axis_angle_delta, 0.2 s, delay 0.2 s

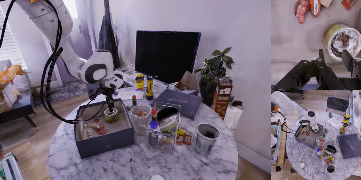R 533 123 125, 6 10 -99, 49 86 11, 39. Camera 140 -434 571, 67 59 -45, 65 -76 -4

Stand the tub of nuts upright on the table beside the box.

position: 0.2 0.2 -0.5; rotation: -0.42 0.47 -0.77 1.1; gripper: 3.9
